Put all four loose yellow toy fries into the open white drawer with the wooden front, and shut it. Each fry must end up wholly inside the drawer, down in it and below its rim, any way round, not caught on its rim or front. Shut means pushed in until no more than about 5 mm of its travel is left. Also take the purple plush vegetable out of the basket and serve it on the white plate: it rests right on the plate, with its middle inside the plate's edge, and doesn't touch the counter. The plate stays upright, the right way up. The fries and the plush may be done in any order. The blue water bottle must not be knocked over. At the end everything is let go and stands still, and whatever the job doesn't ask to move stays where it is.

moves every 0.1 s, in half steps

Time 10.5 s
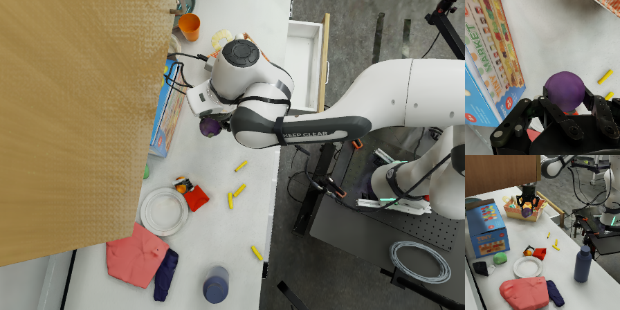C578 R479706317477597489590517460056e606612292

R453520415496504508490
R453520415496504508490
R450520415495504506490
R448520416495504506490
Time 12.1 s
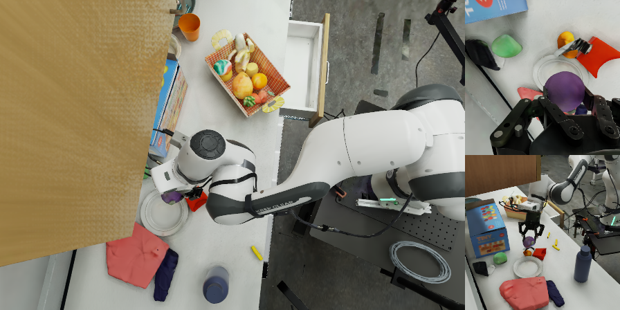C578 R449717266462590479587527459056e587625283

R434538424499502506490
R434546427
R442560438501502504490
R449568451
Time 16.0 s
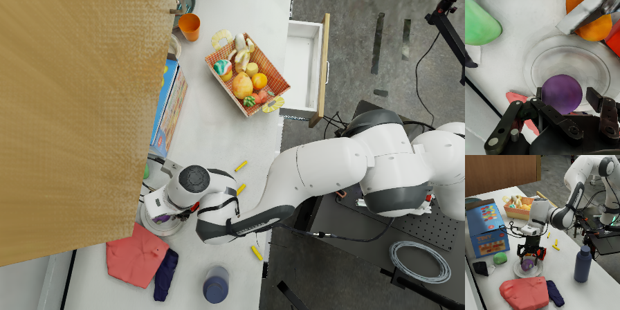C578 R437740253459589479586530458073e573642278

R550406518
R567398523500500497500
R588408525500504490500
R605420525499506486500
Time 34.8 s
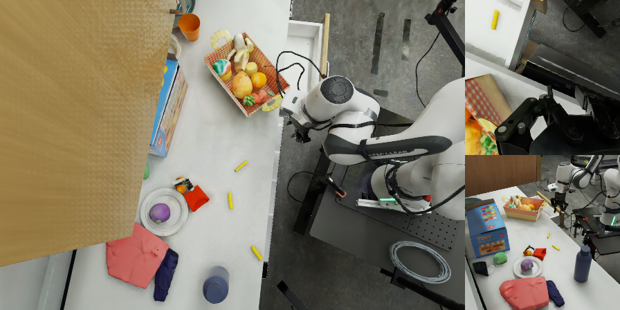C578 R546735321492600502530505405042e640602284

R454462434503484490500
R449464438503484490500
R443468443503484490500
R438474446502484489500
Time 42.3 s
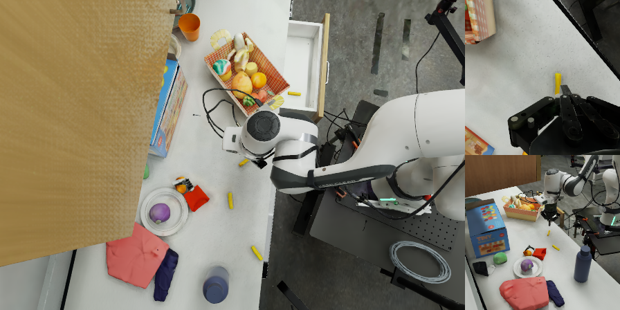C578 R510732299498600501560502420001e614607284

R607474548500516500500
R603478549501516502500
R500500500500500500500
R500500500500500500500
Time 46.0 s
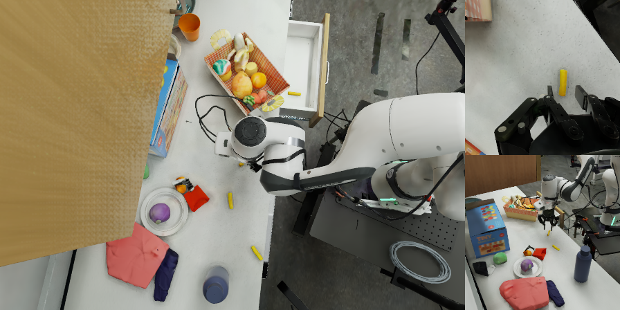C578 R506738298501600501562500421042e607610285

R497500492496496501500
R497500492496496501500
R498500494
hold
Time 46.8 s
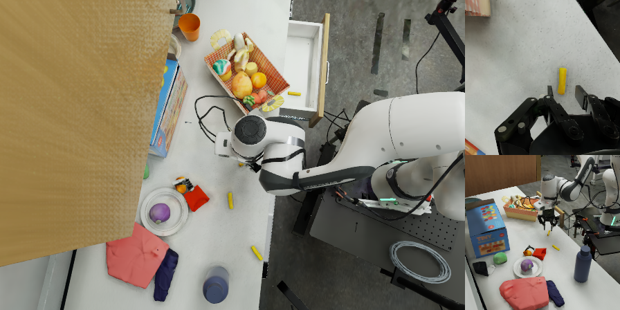C578 R506738297501600499563499422042e607611285

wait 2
R503514500
R506524501
R508532501
R510534503
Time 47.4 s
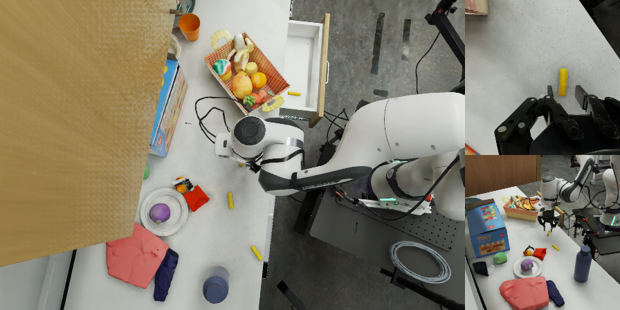C578 R506741297501600499563499422042e605611285

R511526502
R511522502
R510518500
R510518500
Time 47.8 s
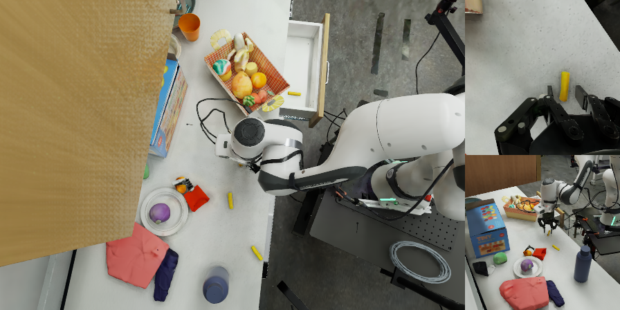C578 R506744297501600499563499422042e604612286

R510520500
R510518500
R507512500
R507508500
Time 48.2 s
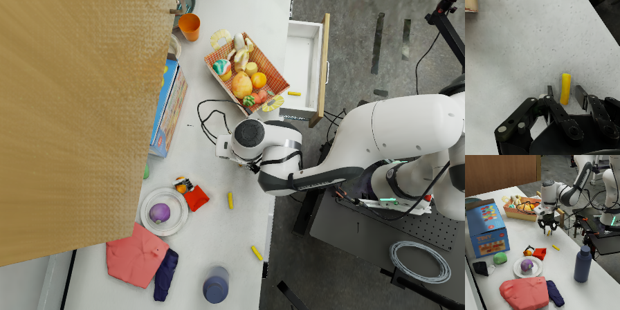C578 R506746297501600499563499422042e602613286

R507502500
R507500500
R507500500
R507500500
R507500500
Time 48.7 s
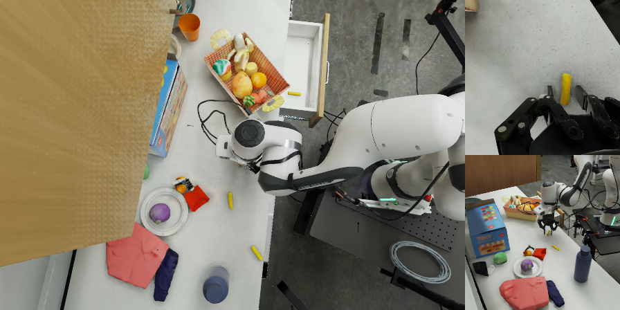C578 R506747297501600499563499422042e602613286

R507500500
R507498500
R507498500
R507498500
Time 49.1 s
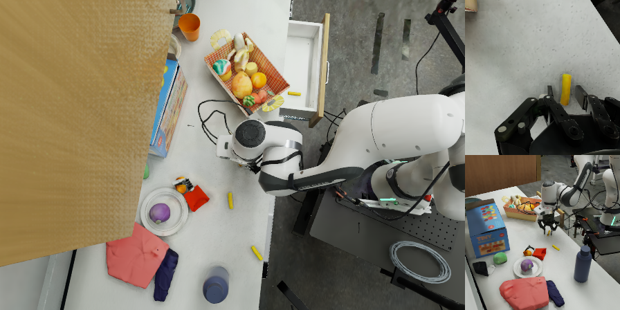C578 R506747297500600499563499422042e602613286

R507498500
R507498500
R506498501
hold
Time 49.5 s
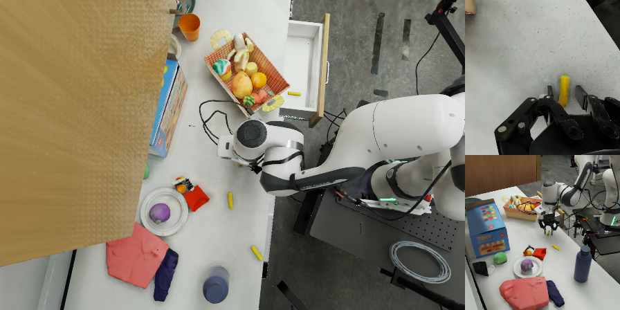C578 R507747297501600499563499422042e603613286

hold
hold
hold
hold
R498498501501500502460
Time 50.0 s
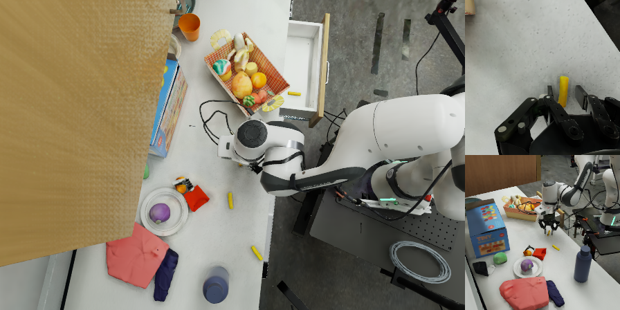C578 R508747297501600499563499422040e603612286

R498498501501500502460
R498500501501500502461
R498500501501500502471
R498502501500500500481
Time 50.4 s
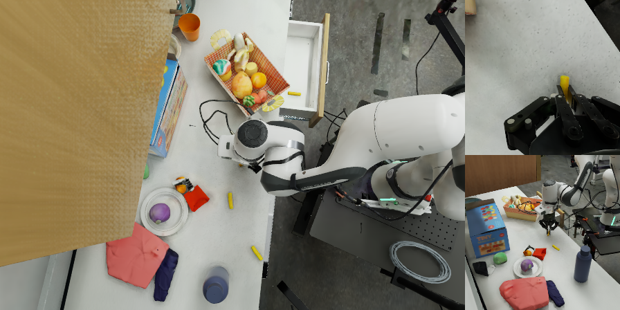C578 R507746297500600499563499422012e604612286

R498502501500500500488
R498502501500500500488
R498492501500500500488
R498482501
R498468501
R500456500
R512434506
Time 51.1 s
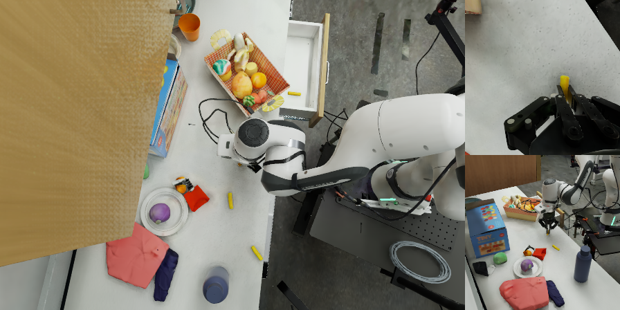C578 R506744297499600499563500422012e604612285

R525418511500502497490
R547416523500506497490
R566420533502510499490
R585436542502512499490
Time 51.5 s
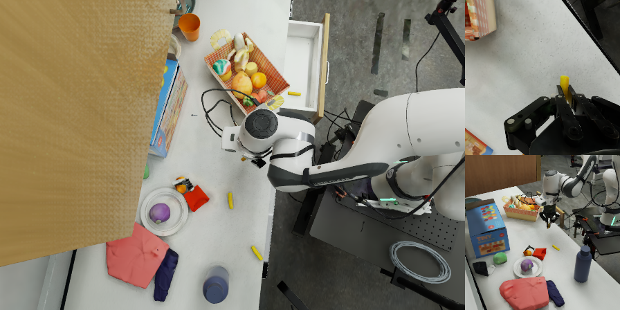C578 R510733301497600500561502421012e614607285

R596448546502514496490
R600460548502516496490
R598466549503516498490
R598472552502516499490
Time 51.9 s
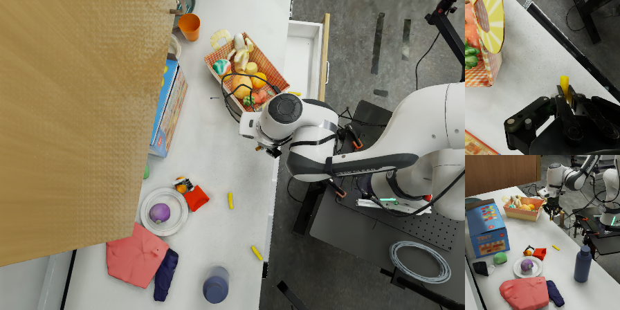C578 R522728308497600501555502417012e625604284

R596476553502516499490
R593478559502518499490
R589480561503516500490
R585484562503516500490
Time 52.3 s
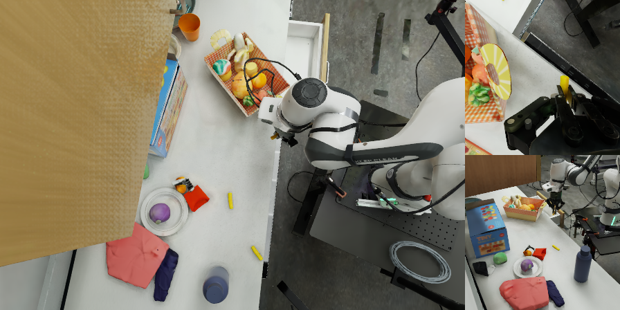C578 R535726317497600501548502412012e635602284

R582488564503516500490
R577492568501516502490
R572496571501516502490
R566502576501516502490
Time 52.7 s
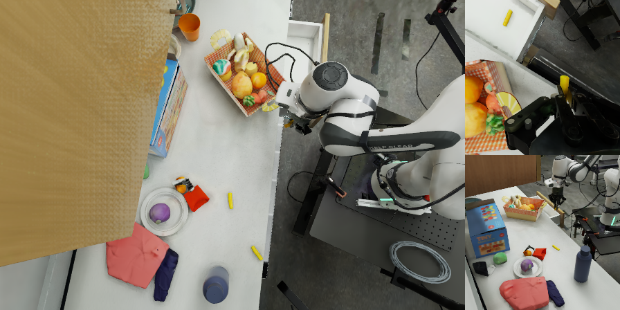C578 R547726327498600502540502408012e642601283

R559506581502516503490
R553510583502514503490
R550512585501514502490
R545516588501514502490
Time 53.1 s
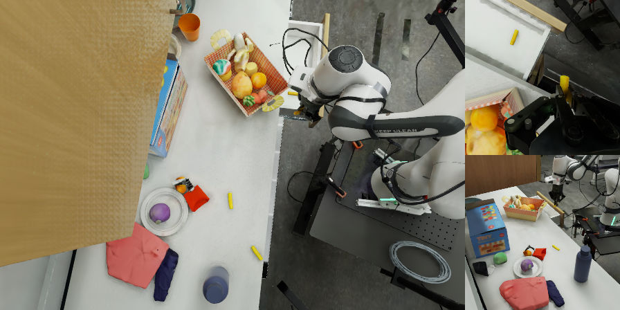C578 R556728338497600502532503405012e645601284

R541518589501514502490
R534526594500514500490
R531532596502514499490
R525536601500516497490
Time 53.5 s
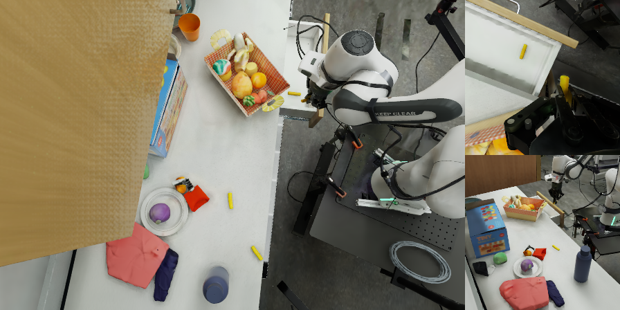C578 R563731349496600502525503403012e643602286

R517538604500516497490
R510540609500516497490
R506542610498514497490
R500544609496516498490
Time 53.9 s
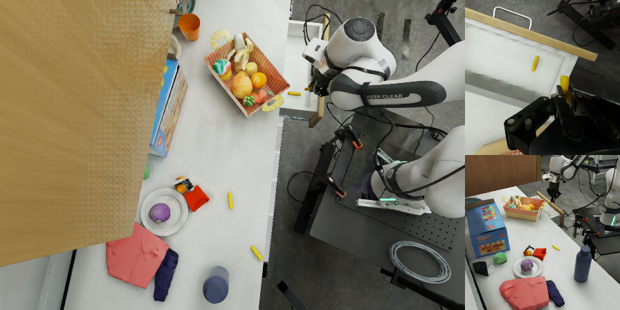C578 R567736362497600503518503402012e637603291

R499546610496516498490
R496548612499516498490
R496550612499514498490
R493552612499514498490
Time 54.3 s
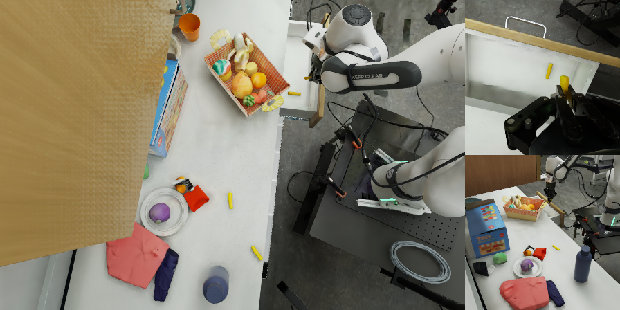C578 R569742375497600502510502401012e627605298

R493554612498514497490
R491554613498514497490
R488556613498514497490
R487558611498514497490
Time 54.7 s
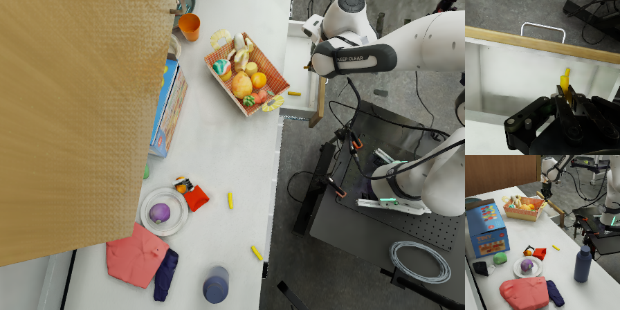C578 R571748389498600502503502400012e618611307

R486560609498514497490
R484562606496514498490
R481564603496514498490
R479566600494514499490
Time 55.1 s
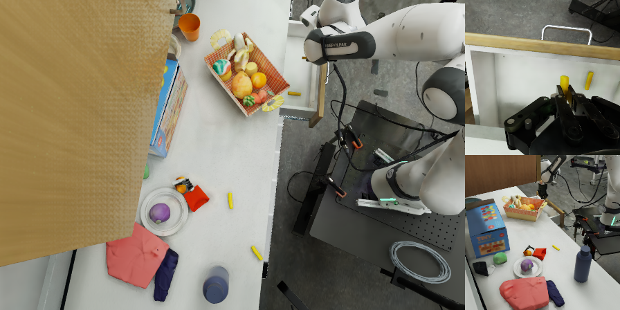C578 R572755402499600503496503400012e610618316

R478568595494514499490
R477574591493512500490
R477578587493512500490
R477588574493510500490
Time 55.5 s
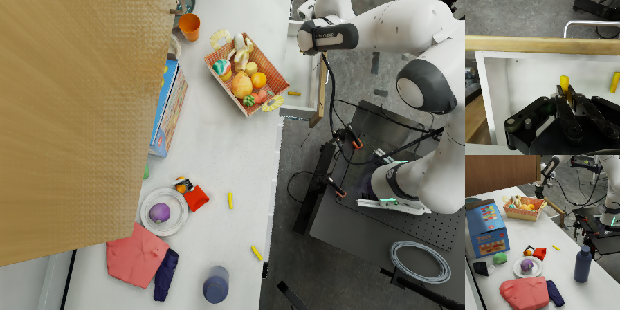C578 R572764414500600502490502401012e605627324

R476590562493508500490
R476576545494506502490
R475568531494504502490
R475558521
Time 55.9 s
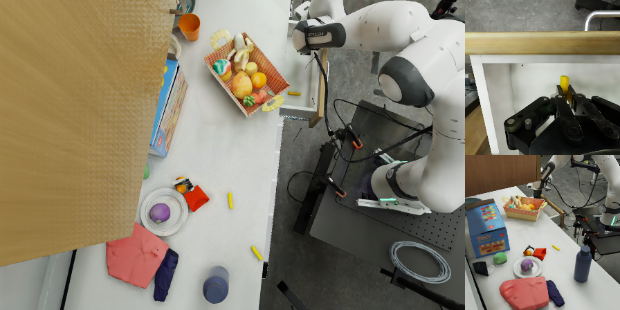C578 R572774419501600501487501401012e602636331

R476550515
R478546514
R479540513
R481536514
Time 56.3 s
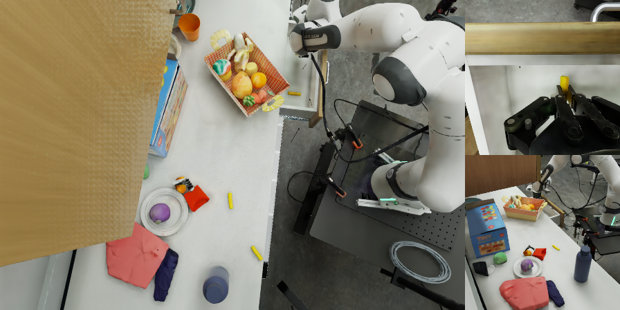C578 R571780419502600500487500401012e600640333

R481534514
R481532514
R481532514
R481530514
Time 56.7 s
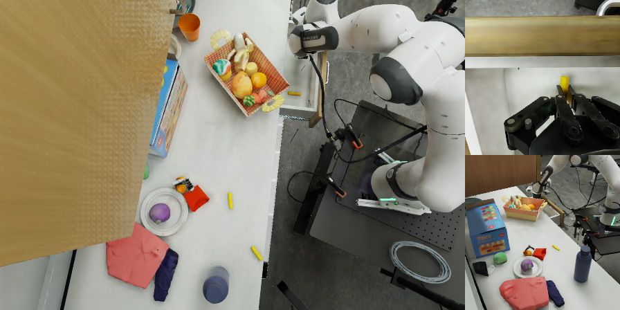C578 R571782420502600500486500401012e600642334

R482524513
R481520511
R481514511
R481512511
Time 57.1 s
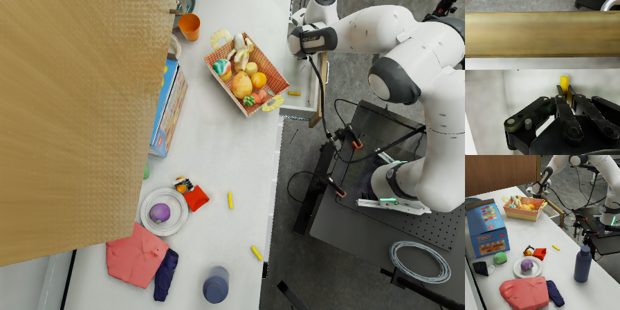C578 R571784420502600500486500401012e600643335

R481512511
R481512511
R484512509
R490510507
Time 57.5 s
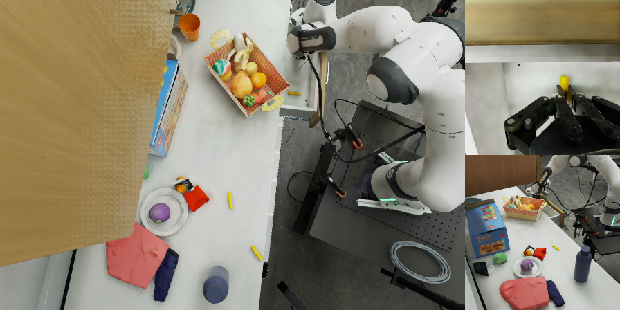C578 R569785421500600500486500401012e599644336

R495506504
hold
hold
R500496497
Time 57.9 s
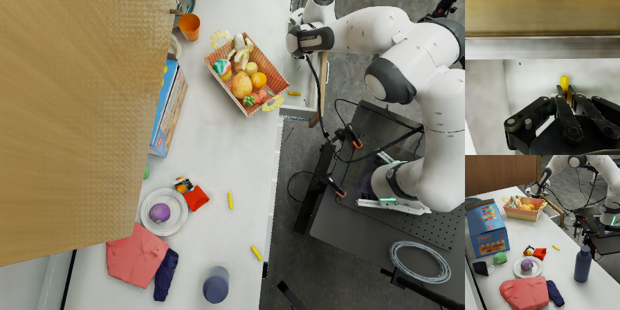C578 R569786422500600500486500401012e599645336

R502496496
R502496496
R502496496
R502496496
R502496496
R502496496
R502496496
R502496496500500500530
R502496496500500500530
R502482496500500500529
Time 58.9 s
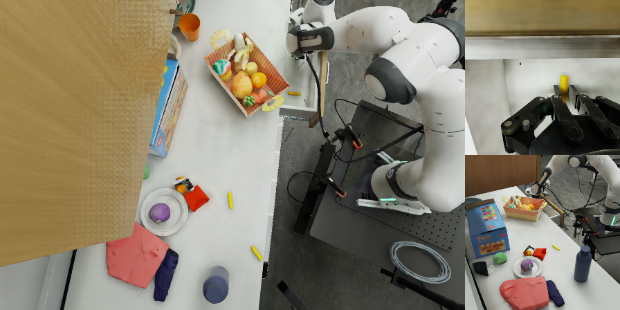C578 R569786422500600500486500401022e599645336

R502468496500500500520
R502450493500500500511
R505434489
R509420471499502498500
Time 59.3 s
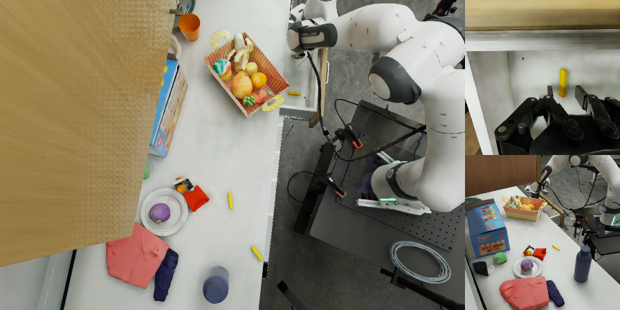C578 R567780422498600500486500401042e600642334

R514412458499506498500
R515412437499510496500
R515416422499512496500
R515424409499516496500
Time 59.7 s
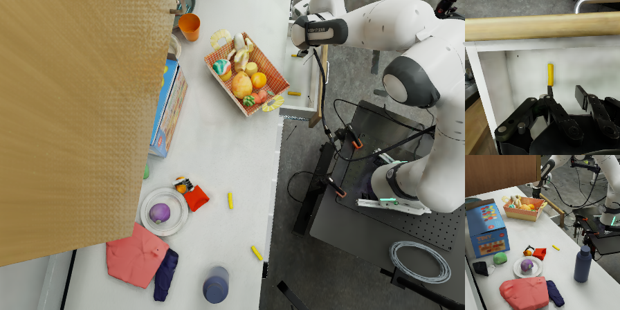C578 R567768416496600499483499402042e603632328

R516430404499518496500
R519436401500520497500
R522438402502520496500
R521440403503520498500
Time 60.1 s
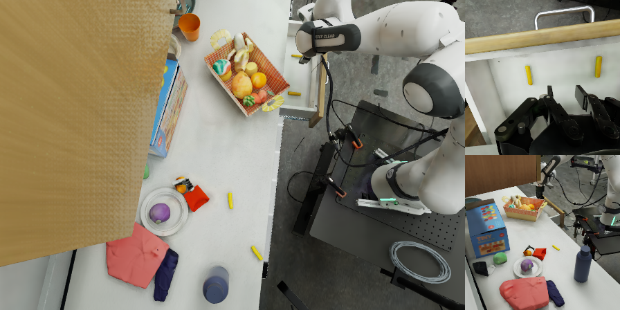C578 R567760403495600497475496403042e607622319

R517442405505520496500
R513444406506520498500
R511446407506522498500
R509448407507522500500
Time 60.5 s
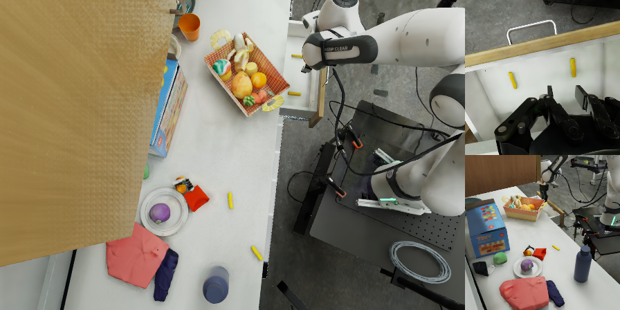C578 R567752390495600497466495406042e613614310

R507448408507522500500
R504448408507522500500
R501450410507524502500
R497452411507524502500
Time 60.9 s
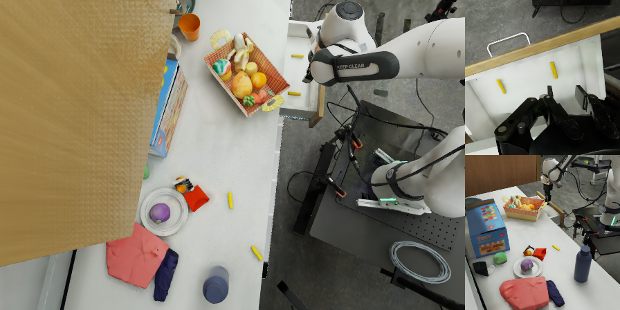C578 R566746376495600497457496410042e622608301

R494454410507524502500
R489456411507524502500
R484458410505524504500
R478460409504524502500
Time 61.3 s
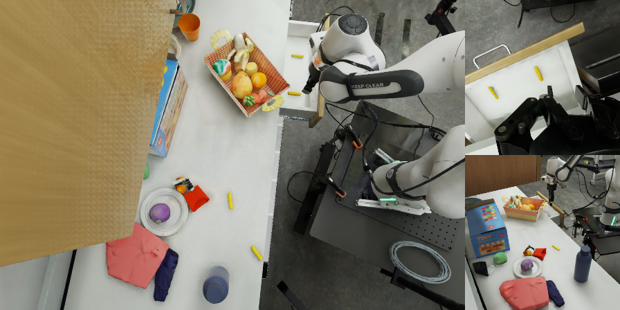C578 R564740363494600498448496415042e631604294

R475462409504524502500
R474464410503524500500
R471466410503526500500
R469468411502526499500
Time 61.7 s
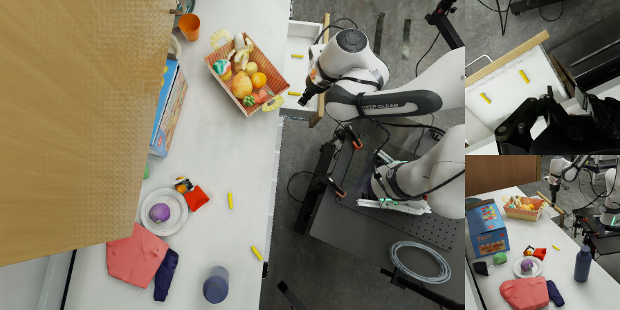C578 R559736351493600499440495420042e637602290

R468468412503526498500
R466470413502524496500
R463472416502524496500
R460476418502526496500
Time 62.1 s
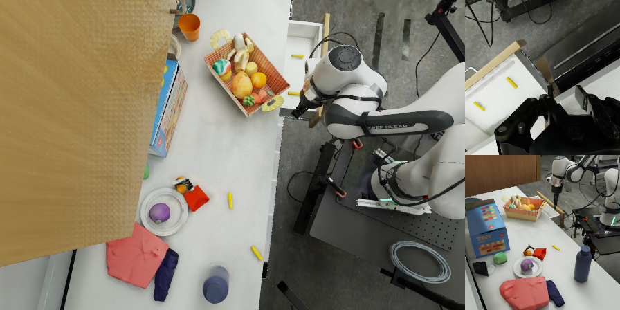C578 R552732336493600499431494428042e641602285

R458478419502526496500
R455480422502526496500
R452482424502526496500
R447482425502526496500
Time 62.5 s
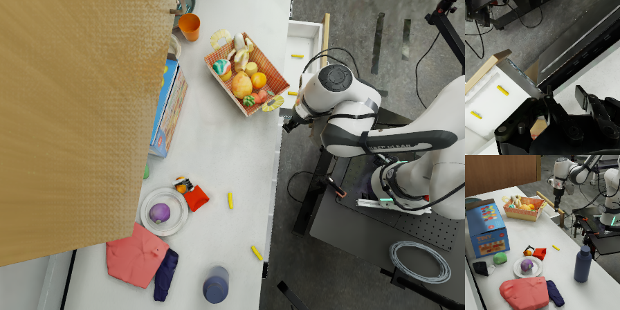C578 R546730323494600500423495436042e642601283

R443482425500526497500
R438482426500526497500
R436486426499526496500
R431490426499528496500
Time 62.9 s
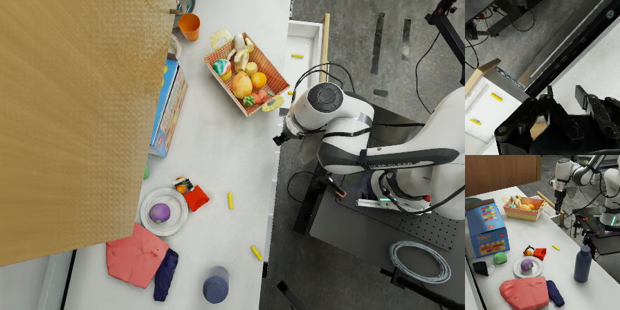C578 R539726312494600501417495444042e640601281

R428494426498528494500
R426498426498528494500
R423502425498528494500
R420504425496528495500
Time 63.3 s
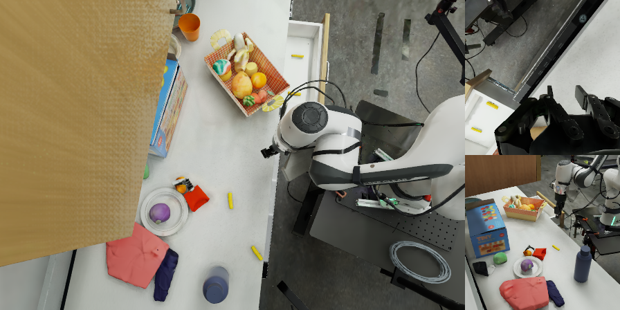C578 R530725301495600501411496454042e636602280

R420504425496528495500
R420506425498528494500
R419506423497526492500
R419508423498526494500
